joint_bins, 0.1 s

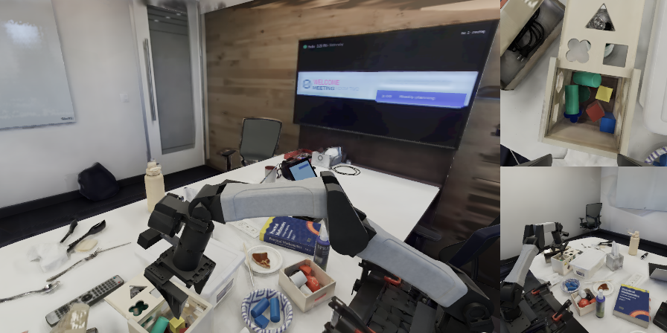R joints 33 152 143 -60 -1 16, 452 317 201, 29 21 -93, 32 -94 -11, 74. Camera 92 542 669, 62 -71 -34, -75 -66 3

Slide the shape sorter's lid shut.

128 128 127 129 128 128 255
